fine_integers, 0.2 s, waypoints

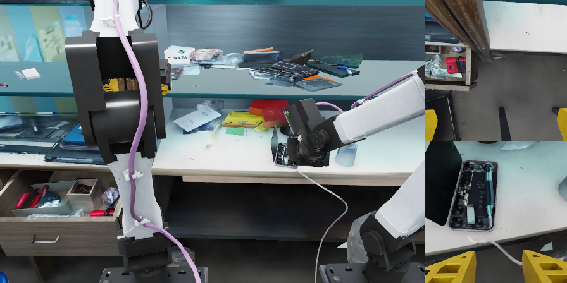R 325 -152 78, 76 -19 -62, -23 -97 1, 33. L 274 263 288, 45 -1 -89, 1 -100 1, 93. Camera -370 113 510, 88 -2 -48, -2 -100 0
32521,-15164,7830,27093,-3097,13127,3326,27378,26311,28835,30467,116,7277,9300

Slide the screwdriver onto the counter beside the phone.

35429,-13748,4553,26329,-3760,13674,2662,27377,26311,28836,30467,116,7278,9300
